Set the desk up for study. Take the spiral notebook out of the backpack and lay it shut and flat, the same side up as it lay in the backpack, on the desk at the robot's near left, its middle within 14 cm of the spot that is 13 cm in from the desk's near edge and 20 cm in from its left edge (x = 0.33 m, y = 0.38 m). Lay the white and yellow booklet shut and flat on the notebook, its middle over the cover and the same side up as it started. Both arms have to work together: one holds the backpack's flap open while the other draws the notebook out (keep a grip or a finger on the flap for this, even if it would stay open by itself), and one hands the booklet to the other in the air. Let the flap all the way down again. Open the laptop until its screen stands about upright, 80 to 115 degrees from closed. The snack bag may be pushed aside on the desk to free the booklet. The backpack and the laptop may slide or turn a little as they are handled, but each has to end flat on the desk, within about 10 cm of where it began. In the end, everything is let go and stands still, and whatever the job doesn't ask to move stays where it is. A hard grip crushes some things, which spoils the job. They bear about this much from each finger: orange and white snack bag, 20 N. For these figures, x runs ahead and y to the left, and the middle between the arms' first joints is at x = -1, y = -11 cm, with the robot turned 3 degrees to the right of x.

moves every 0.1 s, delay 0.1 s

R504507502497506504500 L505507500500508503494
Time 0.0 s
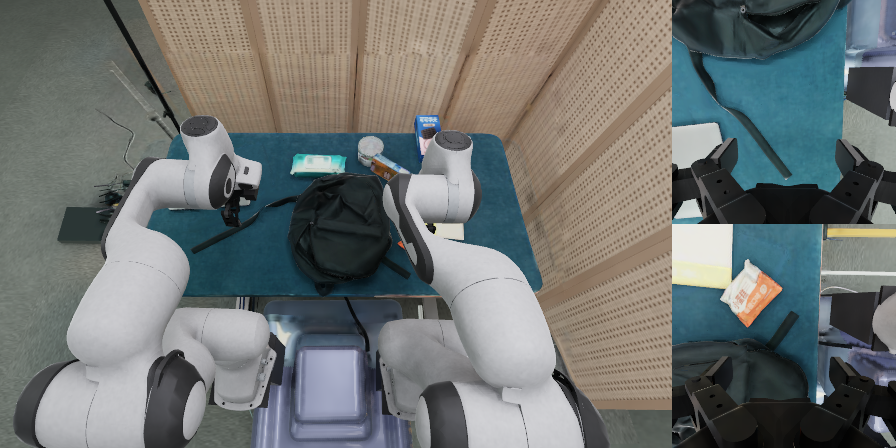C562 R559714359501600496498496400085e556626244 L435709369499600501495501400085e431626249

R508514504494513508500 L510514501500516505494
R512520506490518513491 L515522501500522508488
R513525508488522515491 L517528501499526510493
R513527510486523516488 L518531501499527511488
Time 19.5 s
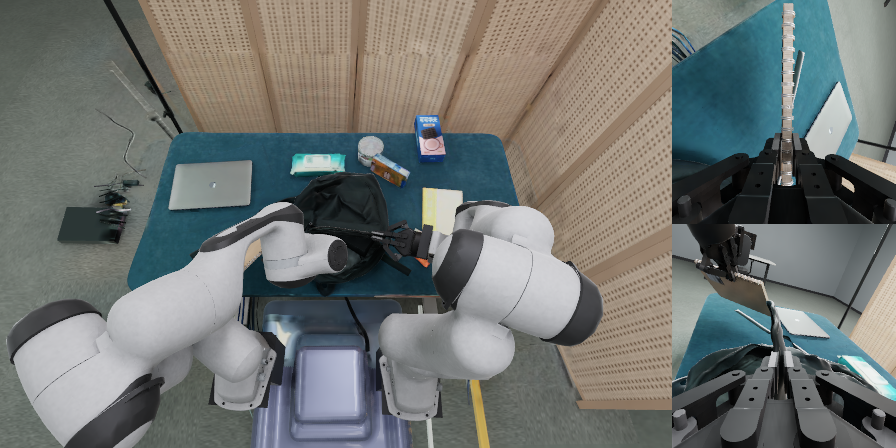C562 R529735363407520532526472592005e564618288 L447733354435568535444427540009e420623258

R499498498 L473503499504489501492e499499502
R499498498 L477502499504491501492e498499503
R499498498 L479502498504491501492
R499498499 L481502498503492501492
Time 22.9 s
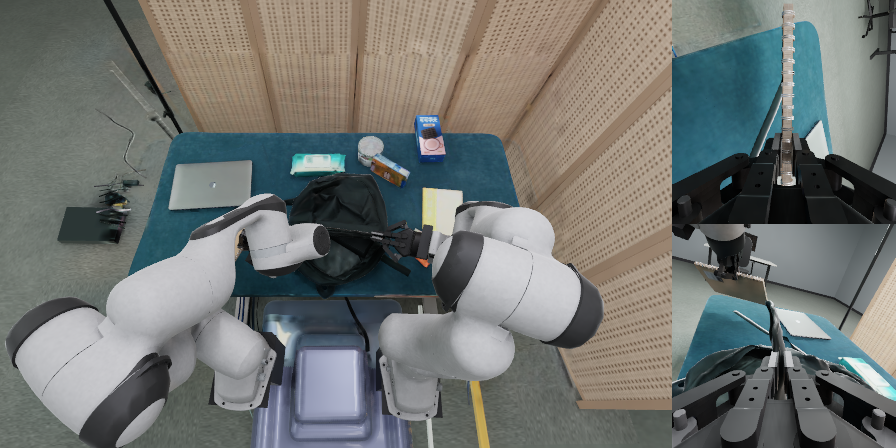C562 R529734363407519531526472593005e564618287 L432734354427564524440423524009e422622260

hold
R500503496504500499495 L487508504500498503492
R499506491509500498495 L475515507500496506492
R499509487514501497495 L464523509501493508492
R499509486513501498495 L470525507500493506492
R499511485513502498495 L471531508499492506492
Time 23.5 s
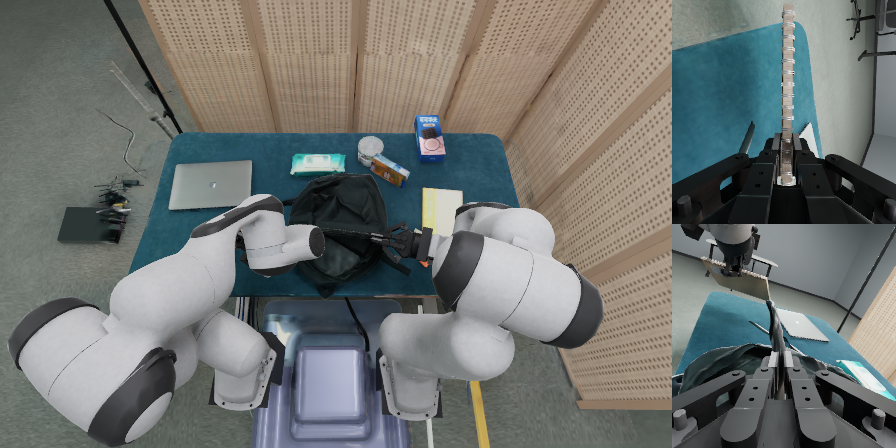C562 R529735361407518532524464590005e564618287 L423736356422558524446419521009e425621263

R499513485515502497495 L471533510499492506492
R499514484517502497495 L467535513500491507492
R499513487513502498495 L475531511499492505492
R500515488513502498495 L474532512499492505492
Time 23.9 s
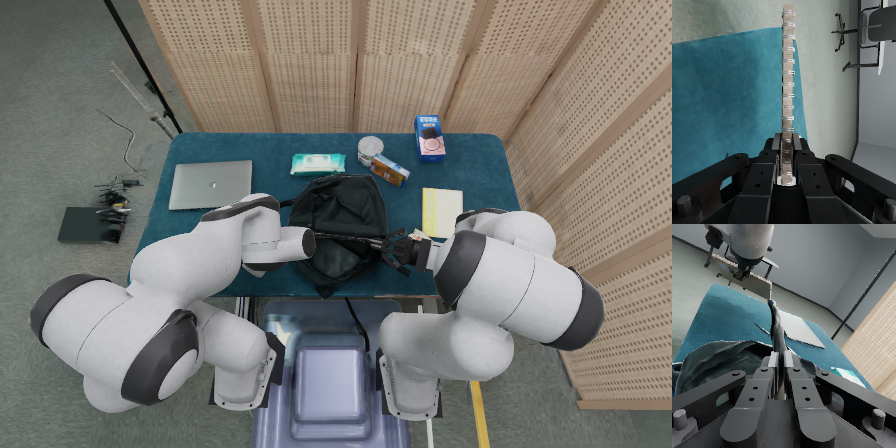C562 R528736357407517534522452585005e564618287 L413742357417552520451415517009e430619273

R500518488514502497495 L473533515499492506492
R500521487516502496495 L467534516500491507492
R500519489513502497495 L474531513499491505492
R500522489513502496495 L472534512499491506492
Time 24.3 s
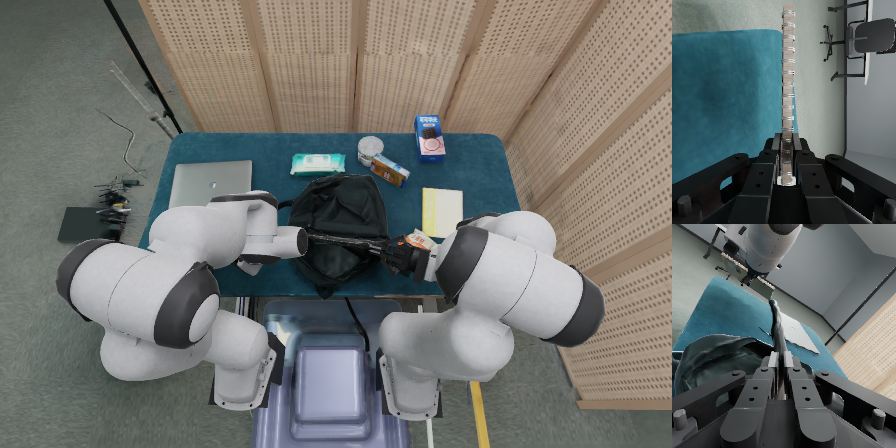C562 R527739353407515535520441578005e565619290 L404747360413546516455412514009e435618288

R501524488514501495495 L469535513500491507492
R501526488515500494495 L466535514500492508492
R501531486517498492495 L465541513500492507492
R501535484518497490494 L465545512500493506492
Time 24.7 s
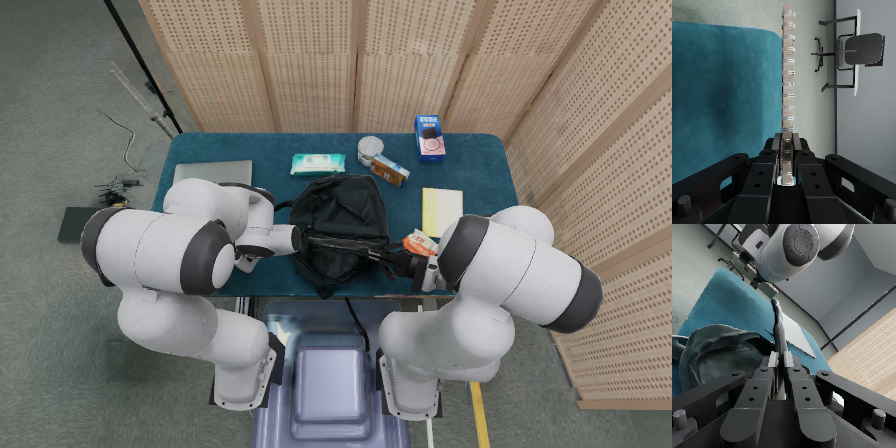C562 R527742350407514535516430570006e567620295 L395754363410541512460409512009e436621305

R501533486514497491494 L473540510500494505492
R502538487514497489494 L476542509500495504492
R503542487516496486494 L478544509500496503492
R503548489518495483494 L485543507498497494514
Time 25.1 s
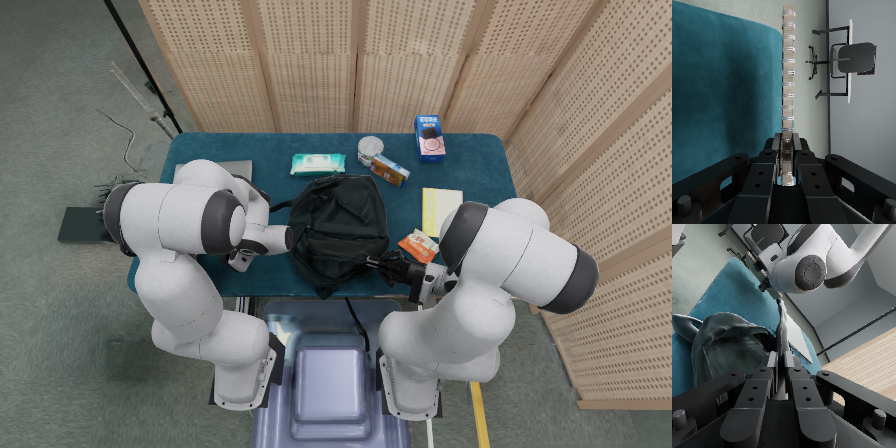C562 R526748346407515534508419558007e569622302 L388762365408538509463408510009e436626319

R503553491518495481493 L492542503496497486508
R503555495519497481493 L497541501494497478518
R503556499520498482492 L499537500494497475507
R503555502520500484492 L506526499495498481508
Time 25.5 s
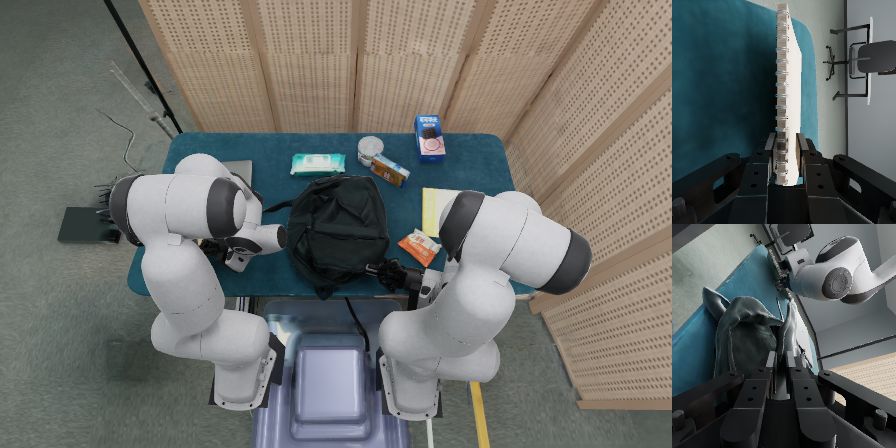C562 R526757343408521533493408540009e571625310 L387773366415552506449415514026e434628325

R503554504520501486491 L514515498497498488500
R504545505513501489491 L524503497499499494500
R505536505507502492491 L533497495499499497500
R505527505503502494533 L533482492499499498509
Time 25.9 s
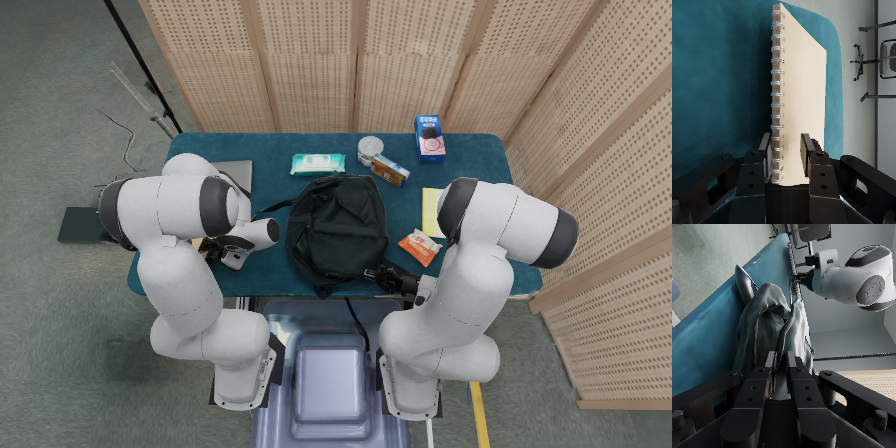C562 R526765343409522535486404524009e573631320 L389775366420559504442420515026e432627322

R505522505501503495533 L529469491499499498509
R505519505500503495533 L522456490499498499507
R504518504500503495524 L514463489
R502515502501503496513 L513460488500498499507
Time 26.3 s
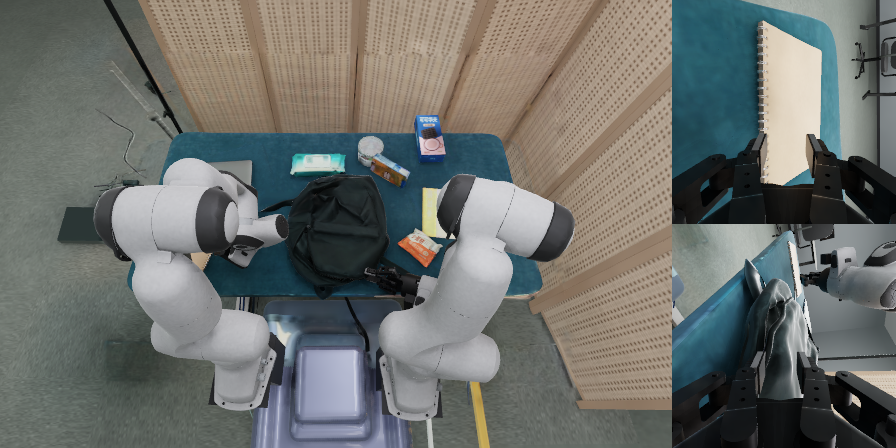C562 R527768344410524536484404524040e574633324 L396766367420560505442420516035e434623313

R500511500500501497500 L514460487500498499508
R500506500 L517458486499497499506
R500502500 L516468488
R515495497 L513480490
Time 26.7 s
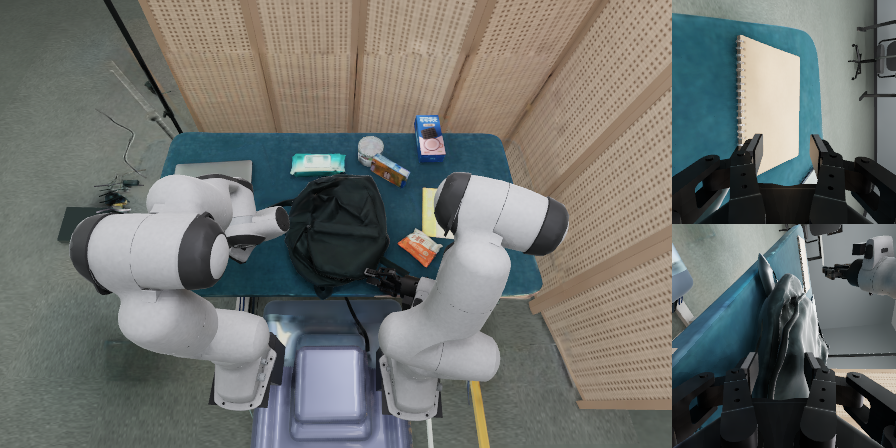C562 R527771344411526537482405524042e574635326 L398754366420559505442420516042e433619298

R528490492 L509493490
R531488489 L507503490498498498500
R538483495502496495500 L507507490497497499500
R541478503504491490500 L507507492497497499500
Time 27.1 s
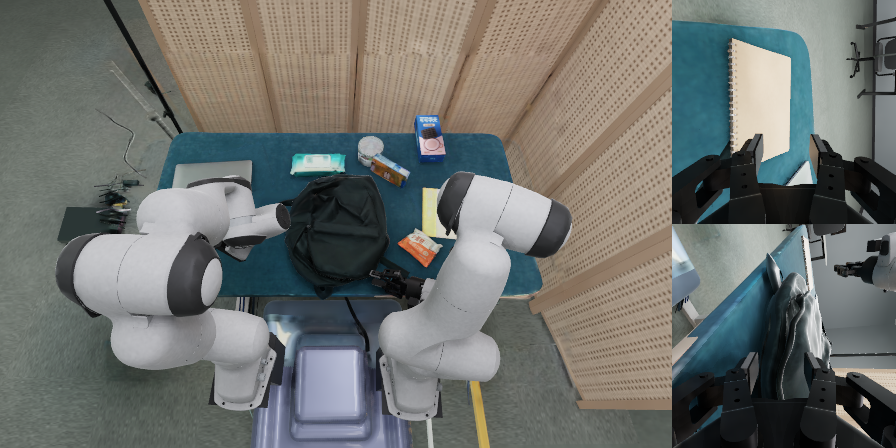C562 R533771342411528537480405524042e575633324 L399751364420560505441420515042e433618291

R539475513506486485500 L506506495498498499500
R535472521506484483500 L504504498
R529471525506483481500 L502504500
R525473523505483481500 L501503500
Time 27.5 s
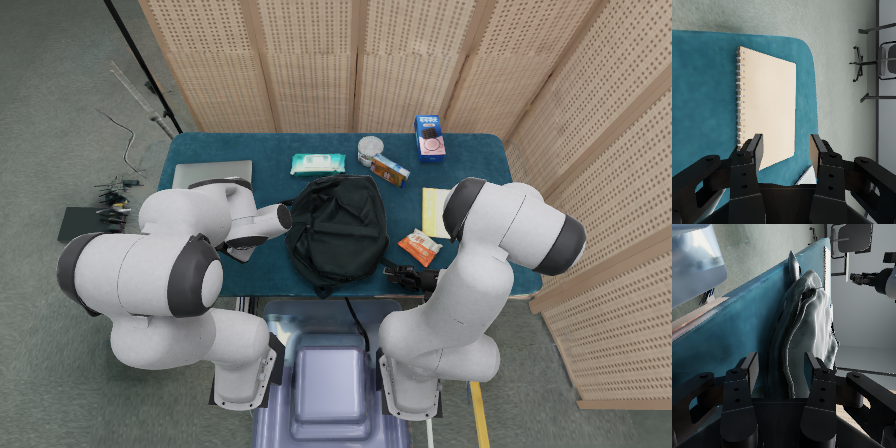C562 R545769347413541526462409514042e573628314 L400752363421561504440421515042e433618291

R523476521505482480500 L500503501
R523479520504482480500 L500502501
R525482520504483480500 L500500502
R526483520504483480500 L500499503
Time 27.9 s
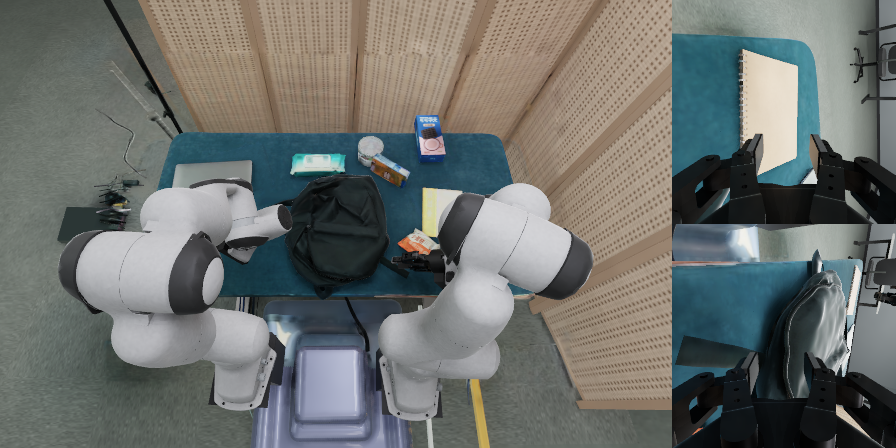C562 R552765355419556514443418499042e569623304 L400753362421561503440421516042e433618292

R527485520504483479500 L500499504
R529486520504484479500 L500499503
R530487521505484479500
R530488522505484479500
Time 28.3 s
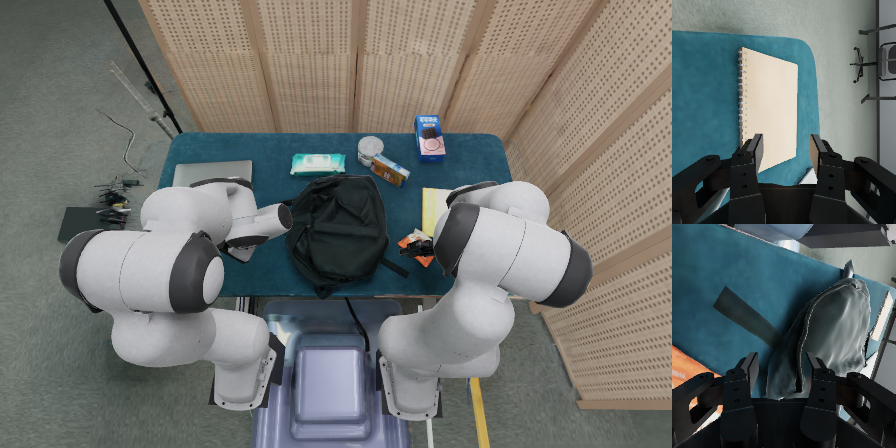C562 R559763362430571504429431483042e566621301 L400752363421561503440421516042e433618292

R532489523505484478500
R532491523505485478500
R533492524505485478500
R534494524505485478500
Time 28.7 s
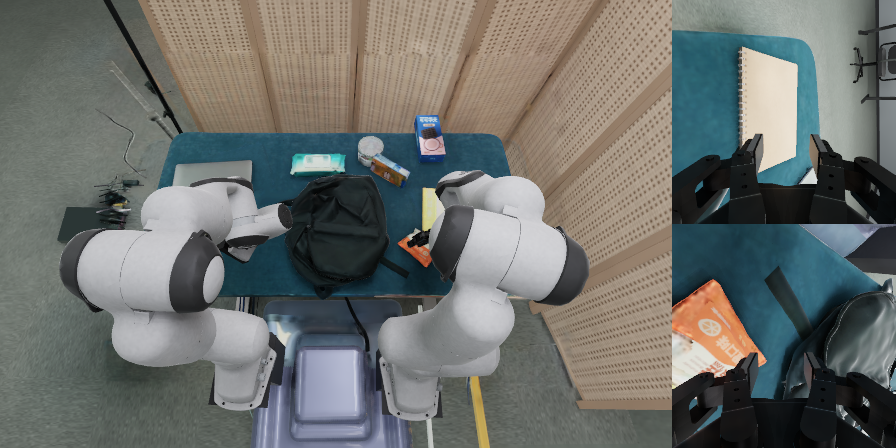C562 R567762370446584498422449465042e565621301 L400752363420561503441421516042e433618293

R536496525505485478500
R538499527505486478500
R539502528505486478500
R540506529504486478500
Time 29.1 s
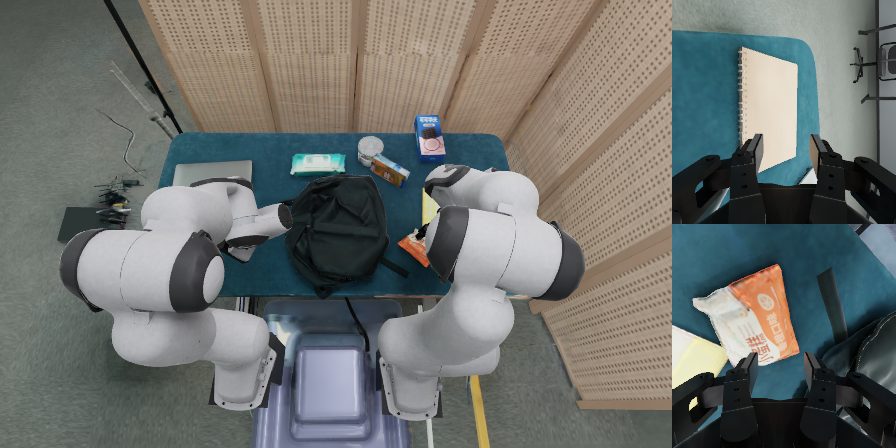C562 R576762378465594496421468448042e564622303 L400752363420561503441421516042e433618293

R540507530504486478500
R540508531504486478500
R540512531505486478500
R539516531505487479500
